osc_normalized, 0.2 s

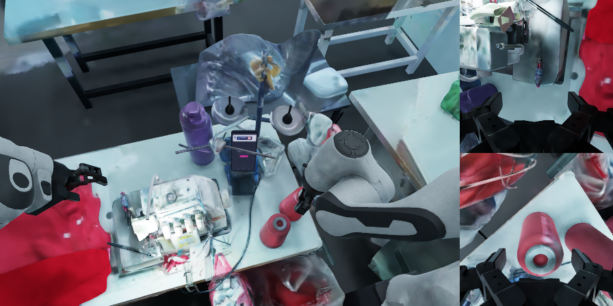R 341 -124 156, 8 8 -99, -76 64 -1, 85. L 473 438 252, 3 -39 -92, -8 92 -39, 85. Camera 53 176 1048, 47 -13 -87, -27 -96 0

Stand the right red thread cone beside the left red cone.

[-0.041, -0.058, 0.244, 0.000, 0.000, 0.000, -1.00, 0.000, 0.000, 0.000, 0.000, 0.000, 0.000, -1.00]
